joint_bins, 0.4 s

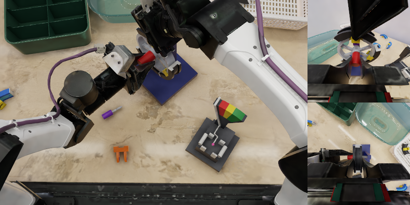R joints 39 108 110 -49 -2 -3, 374 7 235, 49 46 -74, 68 -73 0, 30. L joints -33 95 32 64 13 -1, 352 26 158, 69 -73 0, -73 -69 2, 24. Camera -2 -2 848, 33 1 -94, 1 -100 -1

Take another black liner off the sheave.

128 128 128 128 128 128 47 128 128 128 128 129 128 142
